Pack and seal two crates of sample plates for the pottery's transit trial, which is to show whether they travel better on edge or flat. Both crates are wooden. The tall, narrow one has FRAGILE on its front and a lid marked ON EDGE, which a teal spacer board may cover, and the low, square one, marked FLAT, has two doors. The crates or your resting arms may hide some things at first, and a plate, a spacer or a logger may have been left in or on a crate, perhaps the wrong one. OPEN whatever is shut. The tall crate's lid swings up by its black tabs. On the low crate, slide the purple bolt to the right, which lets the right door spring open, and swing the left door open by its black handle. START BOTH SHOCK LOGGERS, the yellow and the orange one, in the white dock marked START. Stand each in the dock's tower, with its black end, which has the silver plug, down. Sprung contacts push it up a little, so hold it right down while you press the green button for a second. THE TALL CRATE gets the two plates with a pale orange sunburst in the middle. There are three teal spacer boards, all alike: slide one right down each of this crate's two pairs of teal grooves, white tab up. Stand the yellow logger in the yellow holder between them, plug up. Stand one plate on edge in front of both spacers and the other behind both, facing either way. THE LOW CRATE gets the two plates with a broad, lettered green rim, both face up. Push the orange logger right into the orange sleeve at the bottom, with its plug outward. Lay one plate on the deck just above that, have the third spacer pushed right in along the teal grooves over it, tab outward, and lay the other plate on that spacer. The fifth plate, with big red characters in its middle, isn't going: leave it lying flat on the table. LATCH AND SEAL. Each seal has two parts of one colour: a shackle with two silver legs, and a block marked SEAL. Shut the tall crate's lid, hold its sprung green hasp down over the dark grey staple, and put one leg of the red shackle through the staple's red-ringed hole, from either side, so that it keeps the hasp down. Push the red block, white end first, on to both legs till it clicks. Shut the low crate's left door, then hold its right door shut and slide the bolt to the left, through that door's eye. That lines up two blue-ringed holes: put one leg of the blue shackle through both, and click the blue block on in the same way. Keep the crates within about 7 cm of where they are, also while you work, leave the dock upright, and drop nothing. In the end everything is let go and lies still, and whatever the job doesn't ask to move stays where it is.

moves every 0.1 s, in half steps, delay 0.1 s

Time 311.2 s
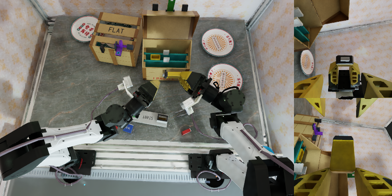C571 R530647321417489555502401483033 L509648316571492570504401484053

L533510531504512516500
L535522523502510515500
L530534516500508516500
L528524519499502509500
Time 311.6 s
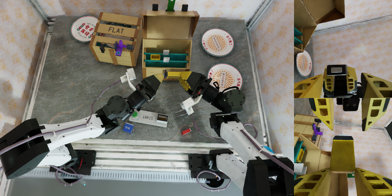C571 R530647321417489555502401483033 L512644320575492566505402482053

L532508524501498503500
L526506523
L517512518
L507518511
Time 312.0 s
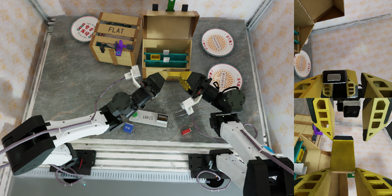C571 R530647321417489555502401483033 L515643321575491565505402481053

L507520511
L507520511
L507520511
L504518509
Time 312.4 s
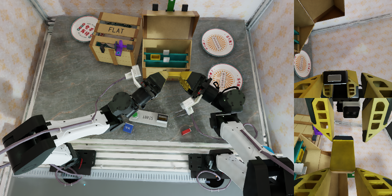C571 R530647321417489555502401483033 L516644322575492565505402481053

L500510507
L500500504
L498498503
L498496503
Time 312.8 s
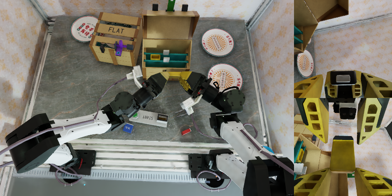C571 R530647321417489555502401483033 L517646322575493565507402482053

hold
hold
hold
hold
L500498500499500497460
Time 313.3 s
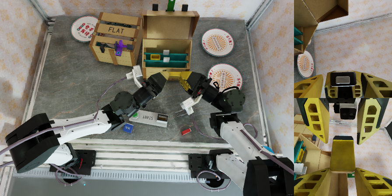C571 R530647321417489555502401483033 L516646322575493566507402481053

L500498500499500497460
L500500500499500497465
L500502500498500499468
L500502500498500499468
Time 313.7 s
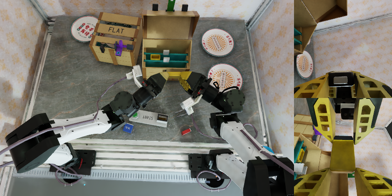C571 R530647321417489555501401483033 L516646322575492566507402481033

L500502500498500499468
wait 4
R500500500500500500514
R500500500502500501510
R513508478500496500509
R527514455498494499500
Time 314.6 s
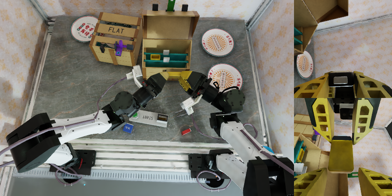C571 R530647321417489555501402483043 L516646323575493566507402482033

R543520451497498501500 L490488501504500509490
R550514460497500501500 L483478506506500517490
R532512477 L475484522505498534490
R514508488 L470482531505496545490
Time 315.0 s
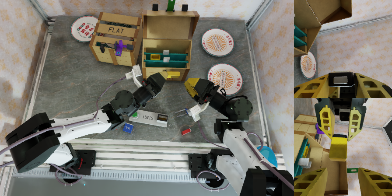C571 R537649315418489556501402482043 L515647325574497567511402483033

R501506491 L471488536506498552490
R500508493 L474506536502500559490
R502508497 L477528538499502564490
R504508498 L478540536495504567490
